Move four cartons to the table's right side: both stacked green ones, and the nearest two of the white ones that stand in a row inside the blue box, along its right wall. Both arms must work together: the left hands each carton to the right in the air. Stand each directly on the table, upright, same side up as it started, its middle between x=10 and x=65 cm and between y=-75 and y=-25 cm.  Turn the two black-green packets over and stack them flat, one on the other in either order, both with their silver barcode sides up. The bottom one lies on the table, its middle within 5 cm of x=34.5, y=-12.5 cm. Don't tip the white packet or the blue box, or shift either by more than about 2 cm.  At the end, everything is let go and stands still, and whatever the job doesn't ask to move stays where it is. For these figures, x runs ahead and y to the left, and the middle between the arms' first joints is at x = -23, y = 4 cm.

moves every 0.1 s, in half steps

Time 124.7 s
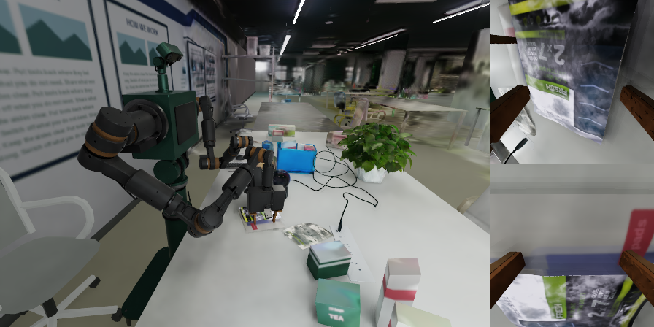C520 R518642455498600508402500480072e471601397 L512637480512587451481550584072e461617564

R499500506 L500504500
R500500504 L500506500
R498500504 L500506500
R498500504 Le487502491
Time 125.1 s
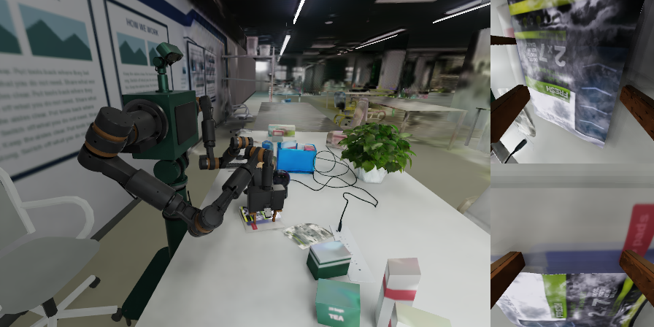C520 R518642456498600508402500480072e471601398 L512638480512586451481550584072e460617563

L500504500e485502489
L498504498
L500506500
L500506500
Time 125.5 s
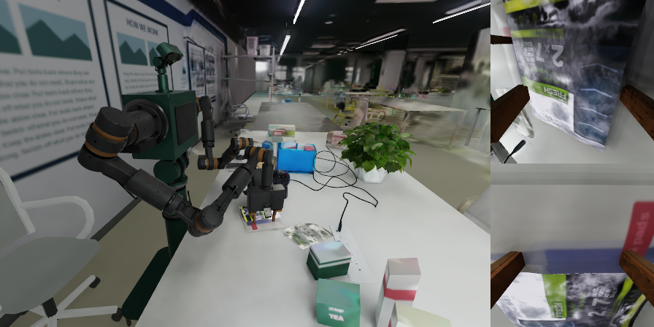C520 R518642456498600508402500480072e471601398 L512639480512586451481550584072e459617563

L500506500
hold
hold
Le491500495
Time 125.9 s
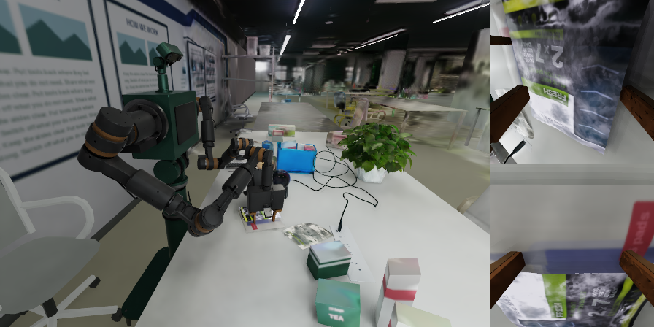C520 R518642456498600508402500480072e471601398 L512639480512586451481550584072e458618563

Le491500495
hold
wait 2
R500500502
R498500504
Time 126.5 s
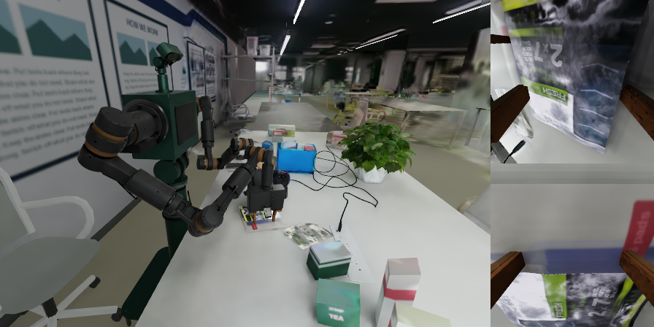C520 R518642456498600508402500480072e471601398 L512639480512586451481550584072e458618562

R497500508
R497500512
R499500510 L500494500494500499500
R500500504 L500490500488500497500
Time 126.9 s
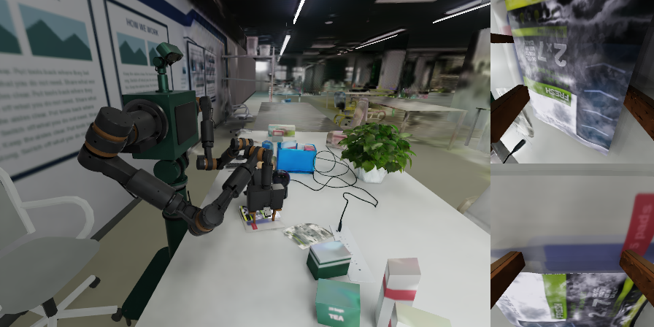C520 R518642458498600507402500480072e471601399 L512639480512585449481552583072e456619563

L498486502481500496500
L498480504476500496500
L498478502471500495500
L498480504471500493500e456524527
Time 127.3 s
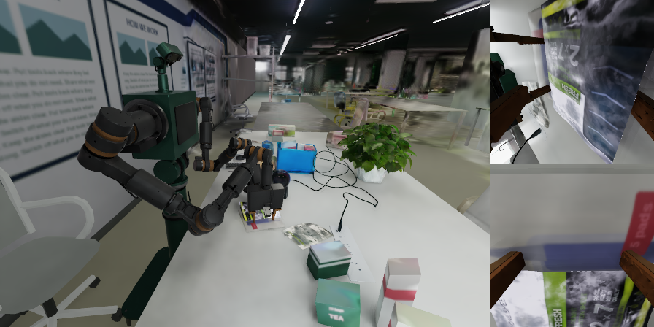C520 R517642458498600508402500480072e471601399 L512634480515575435484566573072e452622568

L498482502471500495500
L498482500474500497500
L500482498478500496500
L501482494479500496500
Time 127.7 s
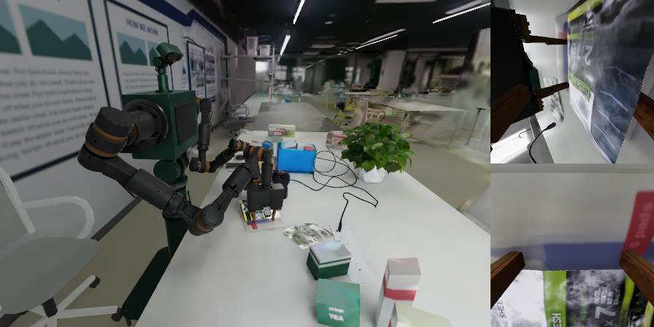C520 R517642458498600508402500480072e471601399 L512629479517558421488581557072e444626572

L501484490484500498500
L503486490490500497500
L505486485494500499500
L504486483494500499500
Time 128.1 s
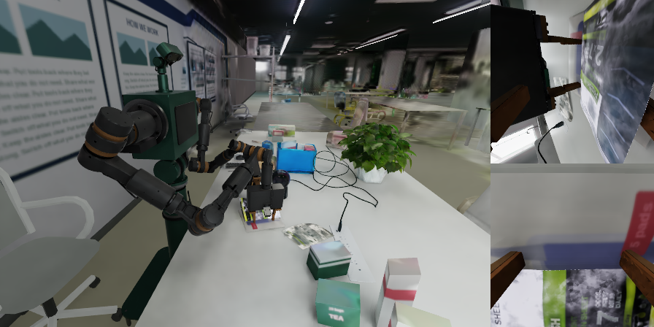C520 R517642458498600508402500480072e471601399 L513626477518552416489586551072e442627573

L504488481
L504490481496500500500
L501496490498500500495
L500504500500500500495
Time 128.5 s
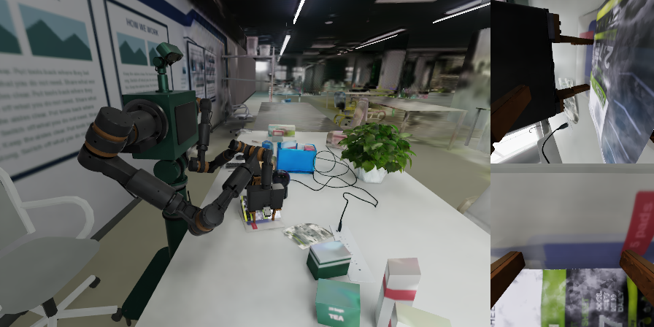C520 R517642458498600508402500480072e471601399 L513625474518550415489587549069e443626572

L499508506500500500489
L499512508500500500489
L499516508500500500489
L499516508500500500489
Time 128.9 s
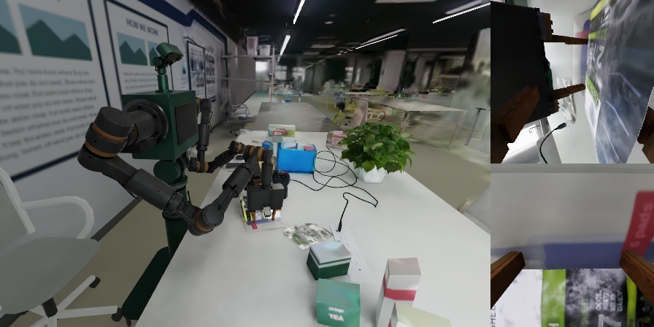C520 R517642458498600508402500480072e471601399 L513627475518550415489587548054e442627573

L497514508500500500489
L499514508500500500489
L499512506500500500489
L499510506500498500489
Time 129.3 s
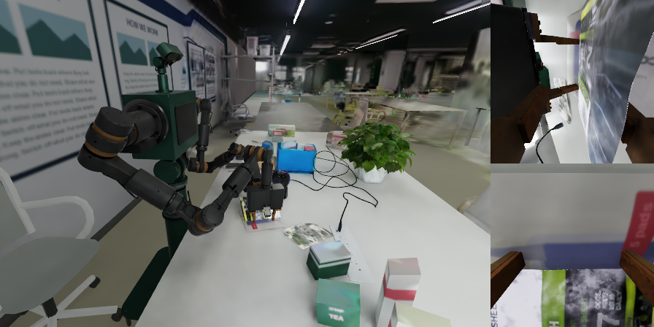C520 R517642458498600508402500480072e471601399 L513630477518550415489587548039e440628575

L498508504500500500489
L498508504500500500489
L500504502500500500489
L500500500500500500489
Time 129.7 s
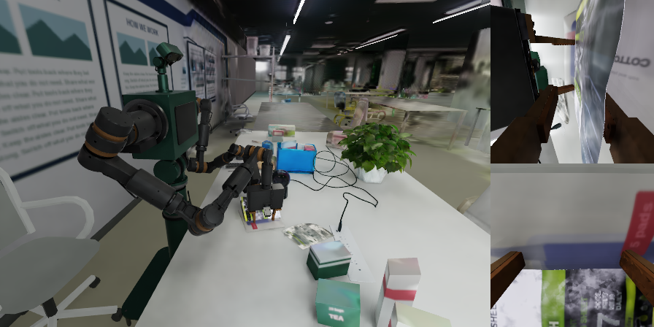C520 R517642458498600508402500480072e471601399 L512631477519550415489587548024e439628576

L500500502500500500489
L500500500500500500489
R502498496 L500494500500500500490
R501496490 L500488500500500500492
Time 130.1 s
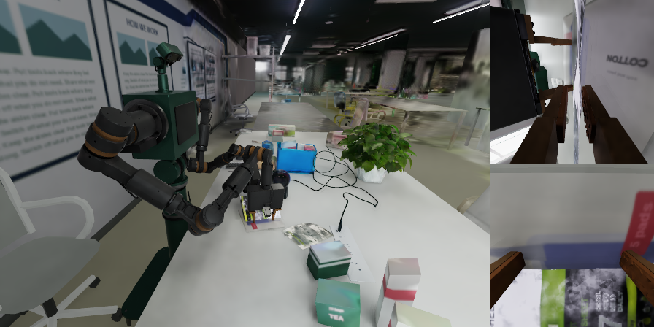C520 R517642458498600508402500480072e471601399 L512631478518550415489587549008e440628575

R502492484 L500482500500500500494
R506488479 L500476500500500500495
R506486477 L502472500500500500495
R506486477 L502472500500500500495
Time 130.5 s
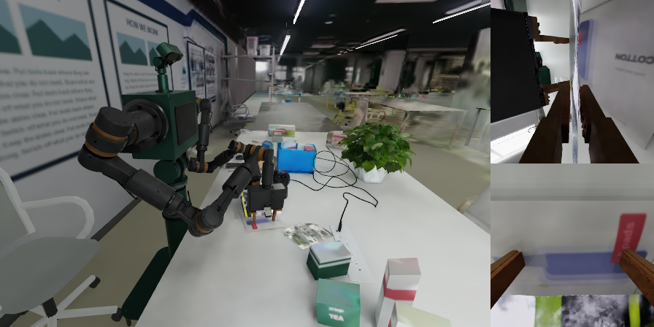C520 R518640454498600508402499479072e471600397 L512627478518550416489586549006e441627574

R506488477 L500472500500500498495
R506486477e497502492 L500472498500500498505
R506484479e497502494 L500474498
R506484481 L502472500
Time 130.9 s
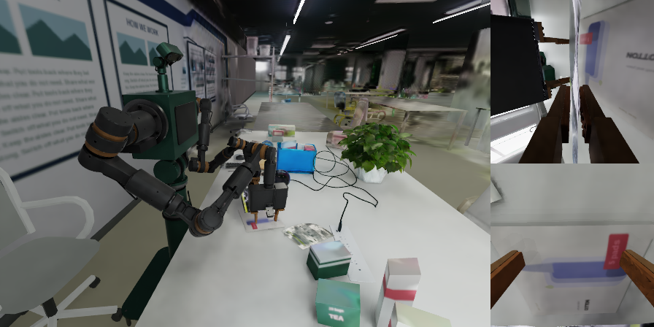C520 R519637450498600508402499479072e472600395 L512621478519550416489586549006e443626572

R504484479 L502472500
R506482479 L500472500
R506482481 L500472500
R506484479 L502472500
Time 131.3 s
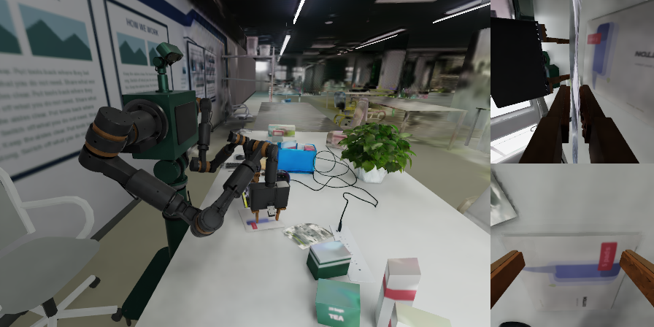C520 R520634446498600508402499479072e472598392 L512615478519550416489586549006e445625570

R504484479 L502472500
R504482479 L500474500
R505490489 L500484498
R502496498e497504506 L500494498
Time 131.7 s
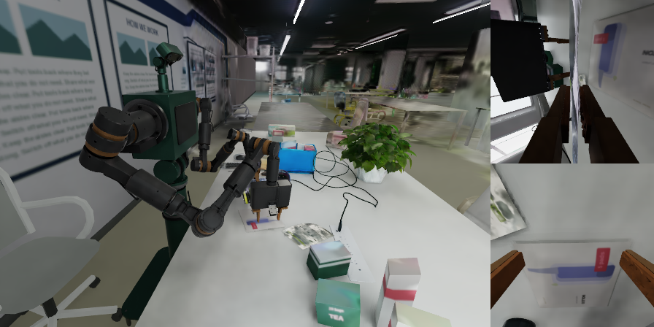C520 R521631442498600508402500479072e473597391 L512611478519550416490587549006e447624569

R500498500e497506506
hold
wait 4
R498498496
R493494493
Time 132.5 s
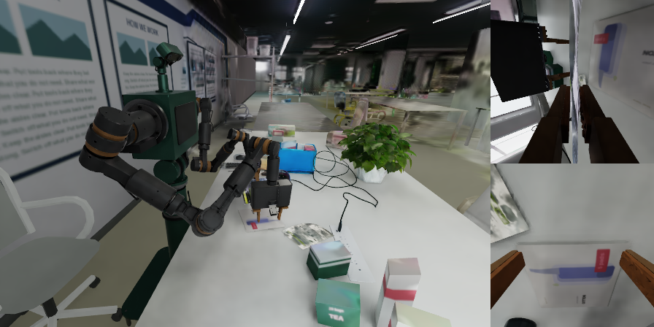C520 R521630442498600508402500480072e473598391 L512611478519550416489587549006e447624569

R491488487
R486486485
R486484485
R486484485
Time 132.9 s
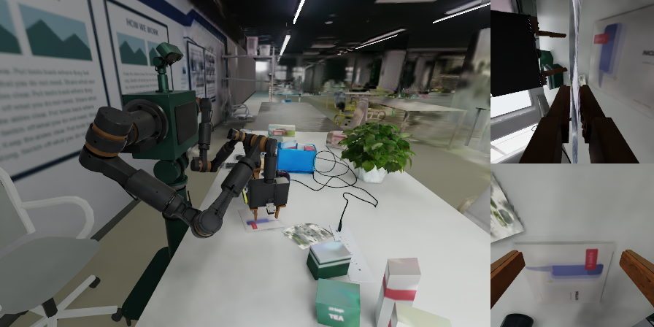C520 R518627439498600508402500479072e472598389 L512611478519550416489587549006e447624569

R486484483
R486484483
R486484483e492510501
R486484483e492510501
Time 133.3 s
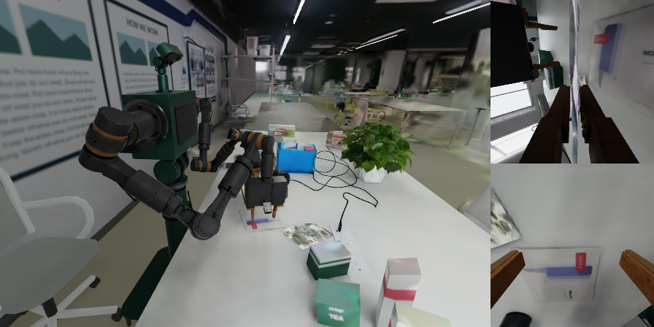C520 R515624435498600508402500480072e471599387 L512611478519550416489587549006e447624569

R486486485
R486486485
R486484483
R486484483
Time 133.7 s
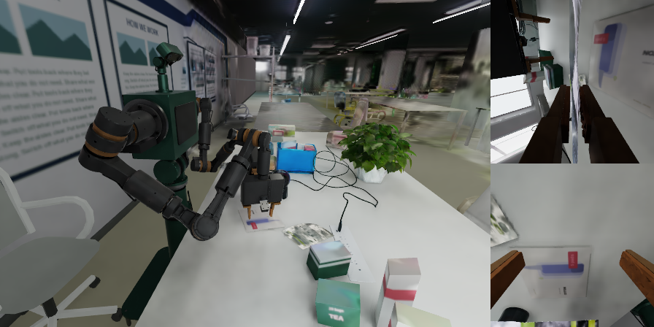C520 R511621432498600508402500479072e470599386 L512611478519550416489587549006e447624569

R486484485
R486484485
R493490491
hold
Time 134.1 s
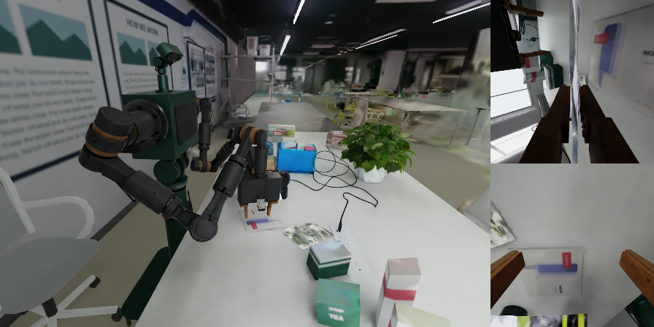C520 R509618430498600508402500479072e470599385 L512611478519550416489587549006e447624569

hold
hold
L500500500498500502500e500500500
L500500500498498504500e498500500
L500500500499496506500e500500500
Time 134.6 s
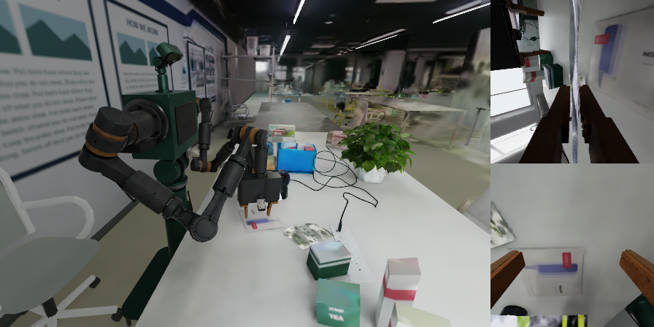C520 R509618430498600508402500479072e470599385 L512611478519550415487587548006e447624568

L500500500497494510500e500500500
L500500500497492514500e500500500
L500500500498490516500e500500500
L500500500496488519500e498500500
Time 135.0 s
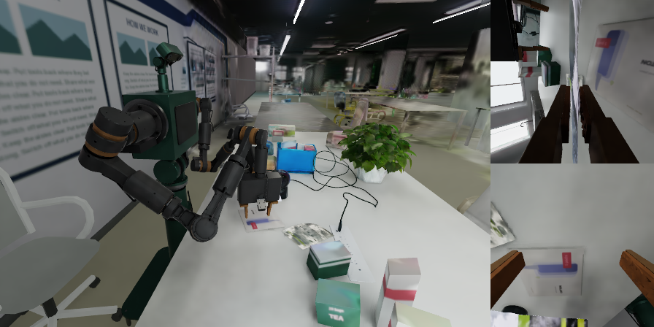C520 R509618430498600508402500479072e470599385 L512611478519550416475586545006e447624568

L500500500494488521500e498500500
L500500500494486525500e500500500
L500500500495484527500e500500500
L500500500493484527500e500500500
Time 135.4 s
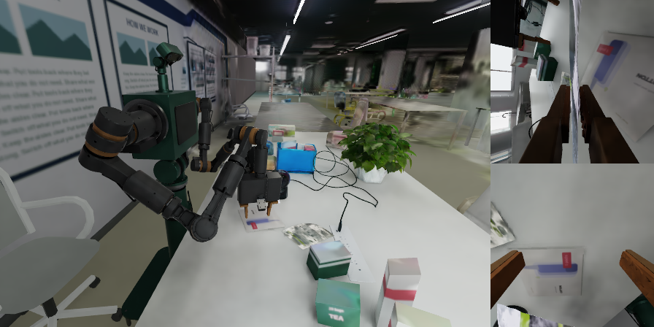C520 R509618430498600508402500479072e470599385 L513611477519550416455581538006e447624568

L500500500493482531500e500500500
L500500500493480533500e500500500
L500500500491480533500e500500500
L500500500492480535500e500500500
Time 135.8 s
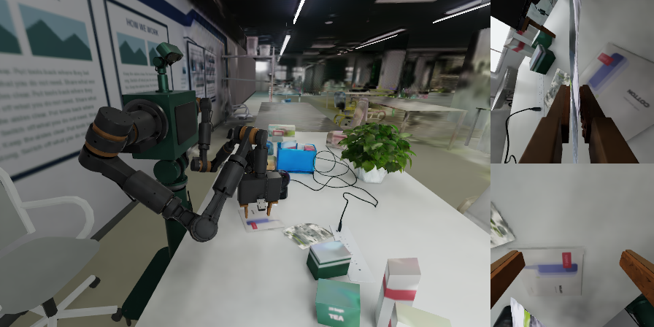C520 R509618430498600508402500479072e470599385 L513611477519550416432569525006e447624568

L500500500492478537500e500500500
L500498500490478539500e500500500
L500500500490478541500e500500500
L500500500492476541500e500500500
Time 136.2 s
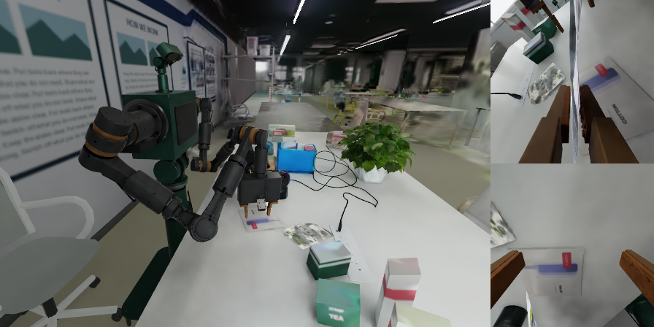C520 R509618430498600508402500479072e470599385 L512611477519550416411545507006e447624568

L500500500492476541500e500500500
L500500500490476541500e498500500
L500500500490474541500e498502502
L500500500490474543500e498500502
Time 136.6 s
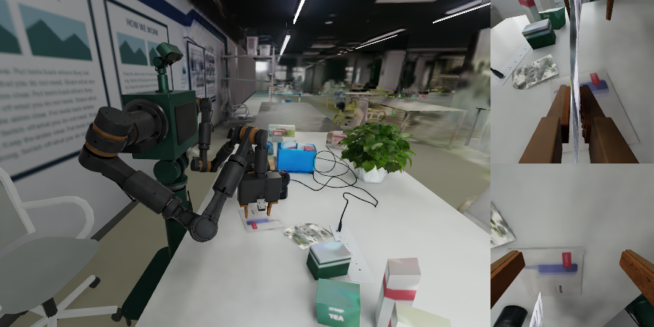C520 R509618430498600508402500479072e470599385 L513611477519550416402519489006e447624568

L500500500490474543500e500500500
L500500500490474543500e500500500
L500500500490476543500e500500500
L500500500490476543500e500500500
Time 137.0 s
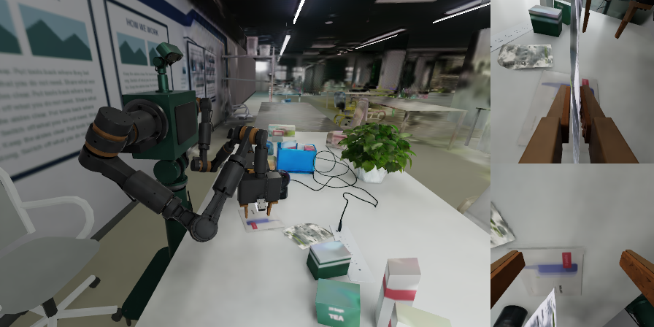C520 R509618430498600508402500479072e470599385 L512611477519550416406486470006e447624568

L500500500490474543500e498500500
L500500500490474541500e498500500
L500500500490476541500e498500500
L500500500490476541500e500500500
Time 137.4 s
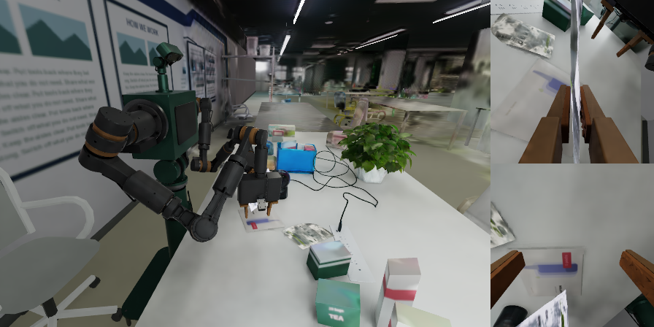C520 R509618430498600508402500479072e470599385 L513611477519551416422455456006e447624568

L500500500490476539500e500500500
L498500500492478539500e500500500
L500500500492478539500e502500500
L500500500492480535500e500500500
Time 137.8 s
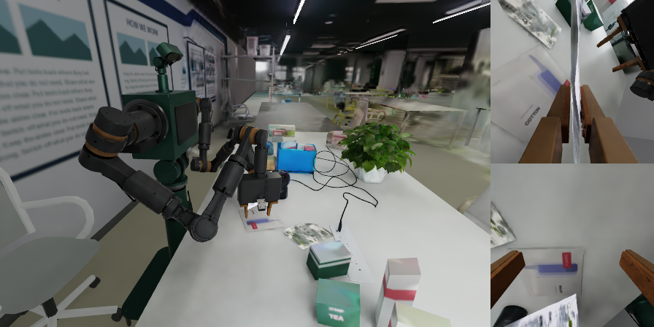C520 R509618430498600508402500479072e470599385 L513611477519551416452430447006e447624568

L500500500491480533500e500500500
L500500500491480533500e500500500
L500500500493482533500e500500500
L500500500495484531500e502500498
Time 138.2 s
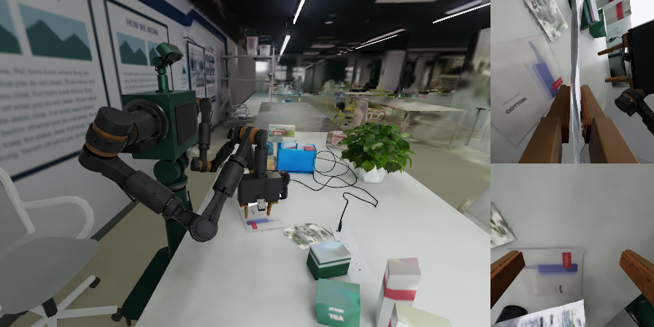C520 R509618430498600508402500479072e470599385 L513611477519551416478419446006e447624568

L500500500495484527500e500500500
L500500500494484525500e498502502
L500500500494486523500e498500500
L500500500494490519500e498500500
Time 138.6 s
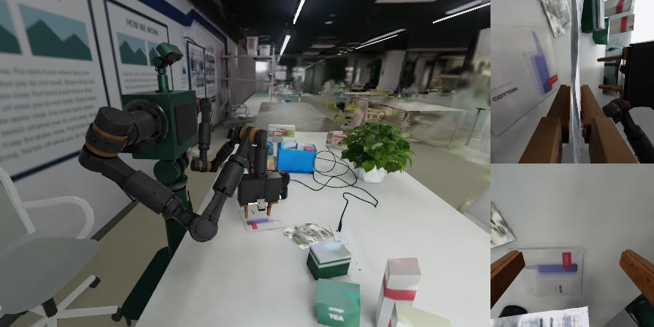C520 R509618430498600508402500479072e470599385 L513611477519550416498414448006e447624568

L498500500496490517500e498500500
L500500500497492514500e500500500
L500500500497494512500e500500500
L500500500497494508500e498500500
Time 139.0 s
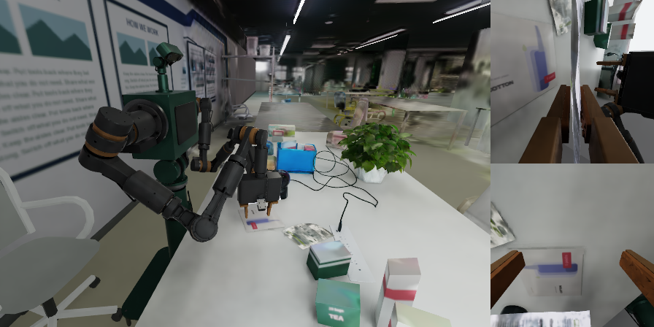C520 R509618430498600508402500479072e470599385 L513611477519550416509414450006e447624568

Le500500502
Le502500500
hold
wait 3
L504502496e506498497
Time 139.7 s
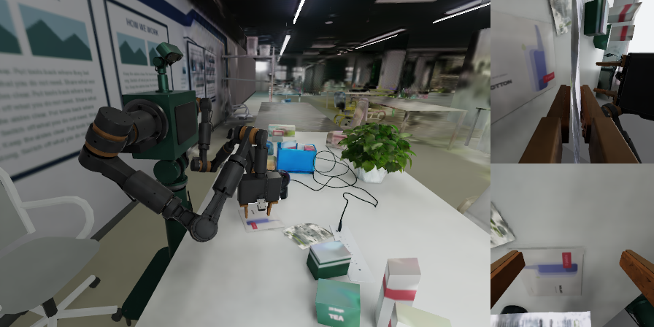C520 R509618430498600508402500479072e470599385 L513611477519550416510413451006e447624568

L514504480500498504500e516494496
L528508461500494504500e529488493
L543512445502490502500e541484492
L554518434502488502500e551478489
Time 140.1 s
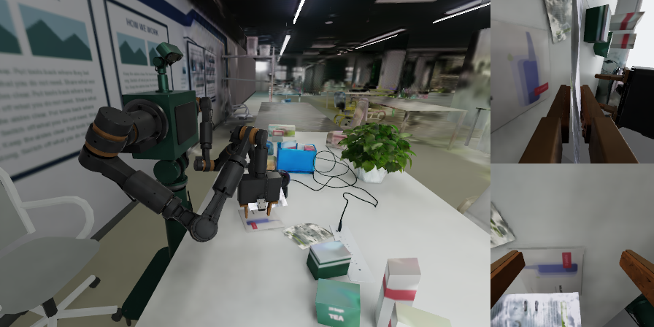C520 R509618430498600508402500479072e470599385 L520613468522551417516414451006e454621567

L563520429502488502500e559472486
L569524429502486502500e563466486
L573526430502484500500e565462485
L574528436502486498500e563460486
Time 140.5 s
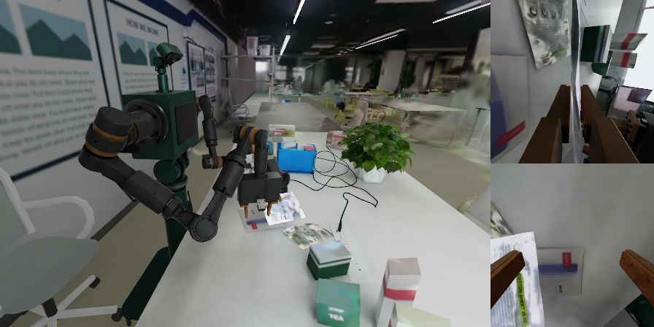C520 R509618430498600508402500479072e470599385 L535619453531552420522415453006e466615564

L575528446502486496500e561456486
L576526458500486496500e557456488
L571522469500488496500e553456489
L564518477500490496500e545458489
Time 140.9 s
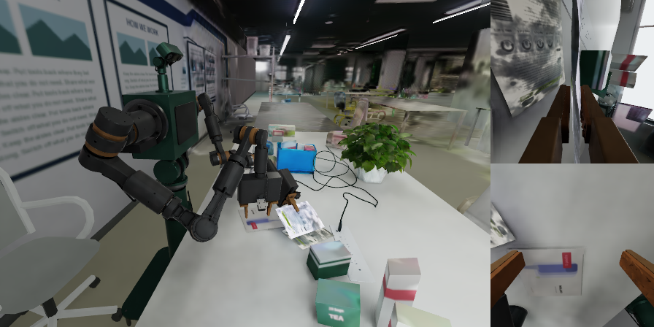C520 R509618430498600508402500479072e470599385 L550625444540551424525414456006e477606562

L555512484500492496500e535464490
L541508492502494498500e525472491
L524504496e516482494
L510500497e506494499
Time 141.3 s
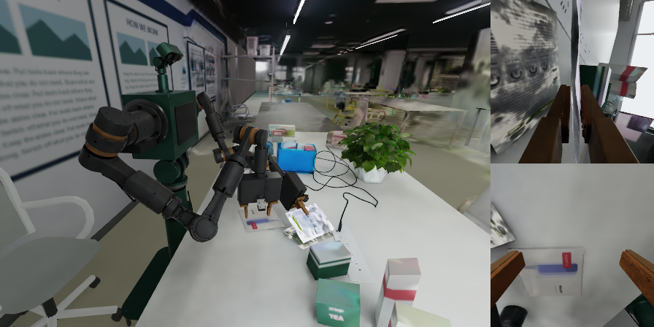C520 R509618430498600508402500479072e470599385 L557627443543551425525414456006e482601561

hold
hold
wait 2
L500504500498500500490
L500508500
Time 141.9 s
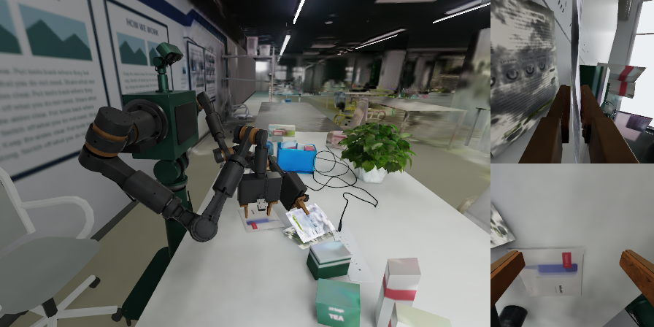C520 R509618430498600508402500479072e470599385 L557627442543550425525413457006e482601560

L500514500
L500518500
L498518502502500500540e483508492
L500518502502500500540e483508490
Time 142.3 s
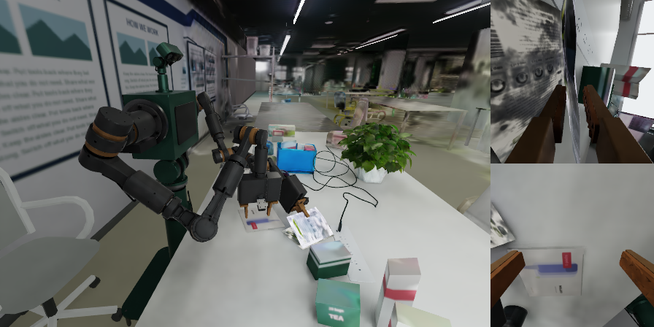C520 R509618430498600508402500479072e470599385 L557630443543550425525414456018e480602560

L498512498498500500540
L498504500500500500540
L500502500500500500536
L500500500500500500525
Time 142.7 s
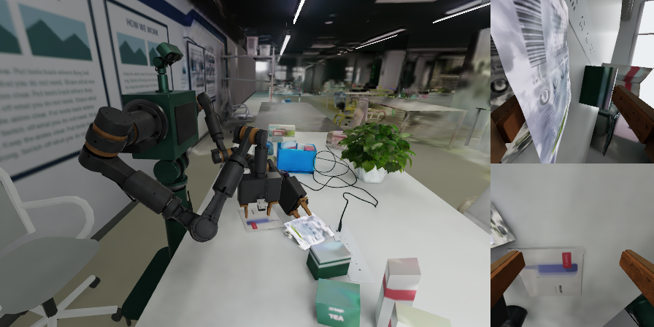C520 R509618430498600508402500479072e470599385 L557631443543550425525413457064e479602559

L500500500500500500513
hold
L497502506
L493502511
